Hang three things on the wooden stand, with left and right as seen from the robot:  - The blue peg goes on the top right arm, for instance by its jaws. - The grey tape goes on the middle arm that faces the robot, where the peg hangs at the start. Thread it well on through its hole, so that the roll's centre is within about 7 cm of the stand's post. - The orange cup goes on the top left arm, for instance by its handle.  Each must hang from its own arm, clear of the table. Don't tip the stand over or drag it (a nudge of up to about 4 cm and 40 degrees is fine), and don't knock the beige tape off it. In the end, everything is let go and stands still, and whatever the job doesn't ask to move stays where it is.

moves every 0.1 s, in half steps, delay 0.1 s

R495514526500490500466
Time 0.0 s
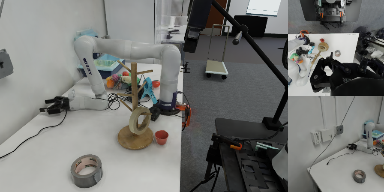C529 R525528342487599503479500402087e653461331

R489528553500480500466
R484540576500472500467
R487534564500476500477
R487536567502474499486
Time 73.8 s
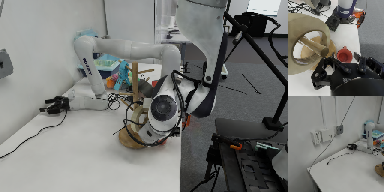C529 R522637405507579561599500488077e560479359

hold
R500498500502500499460
R500498500502500499460
R500498500502500499460
R500498500502500499460
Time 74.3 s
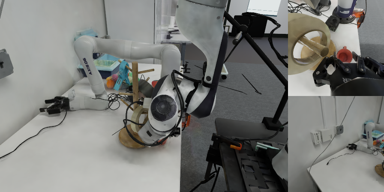C529 R522637405507579561599500488057e560479359

R500498500502500499460
R500498500502500499460
R500498500502500499460
hold
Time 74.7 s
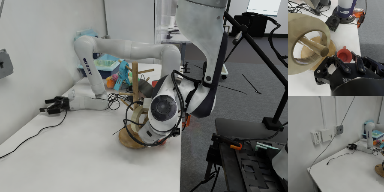C529 R522637405507579561599500488057e560479359

hold
hold
hold
hold
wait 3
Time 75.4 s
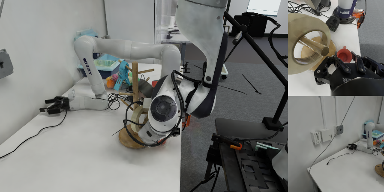C529 R522637405508579561599500488057e560479359

hold
hold
R501464492502500496490
R503428483505500494490
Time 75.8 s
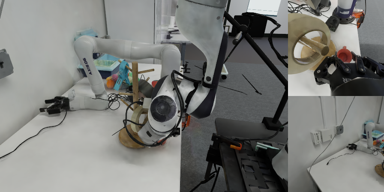C529 R522636405509578561599499487057e561478357

R507394452517500483490
R515368427527502473490
R519356411531502465490
R520356409533502461490
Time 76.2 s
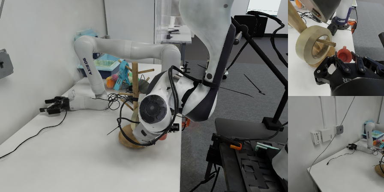C529 R522621397519569570598490483057e565473351

R511360440533502461490
R499366471533504461490
R481370504533506461490
R469374523533508461490
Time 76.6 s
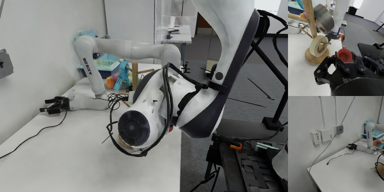C529 R523600388533548581594473478057e568469341

R465376526533508461490
R464382522533508461490
R467388512533508461490
R470390507535508460490
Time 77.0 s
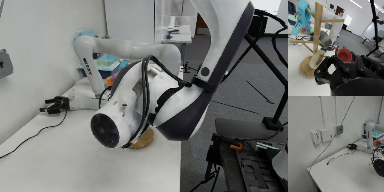C529 R520579391544525587586460468057e566471338

R472390503535508460490
R472390503538508460490
R467426512527504473490
R463464520517500483490
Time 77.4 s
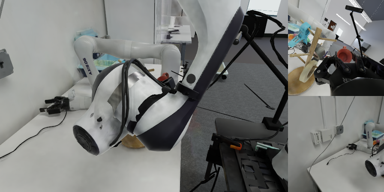C529 R519562389551501586575451456057e563474335

R463490527508500491490
R465498530506498495490
R464498529505498496490
R464498529505498496490
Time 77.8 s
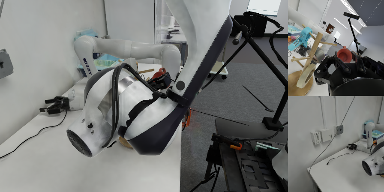C529 R516561391551497586574450454057e560477334

R469498525505498496490
R474498522
R479498518
R480496517
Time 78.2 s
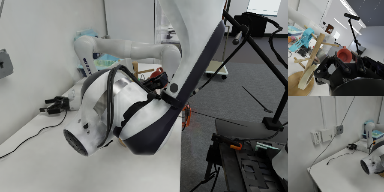C529 R515562392552496585573450454057e559478335

R481496519
R485496516
R490498510
R495500504
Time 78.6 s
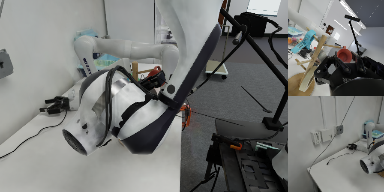C529 R513561394551495586573450454057e558479335

hold
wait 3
R495500504503500500490
R490500507
R487502509
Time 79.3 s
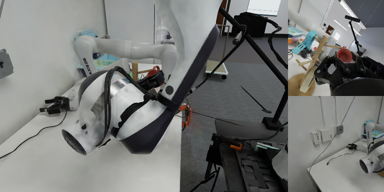C529 R512561394550494586573450454057e557480335

R484506512
R483508515
R482510516
R482512516
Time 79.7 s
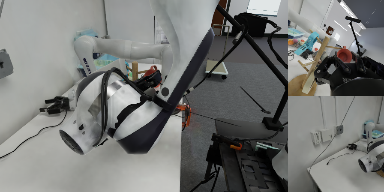C529 R509561396550493586573450454057e556481335

R483514517
R483514517
R483514517
R486512515
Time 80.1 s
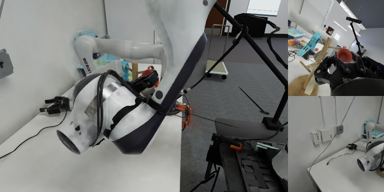C529 R507562397550493586573450453057e554483335

R488514514
R488516514
R488516514
R491514512
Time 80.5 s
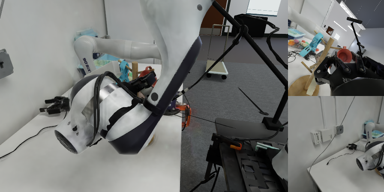C529 R506563398550492586573450453057e553485335

R494512509
R496510508
R498508507
R498506507
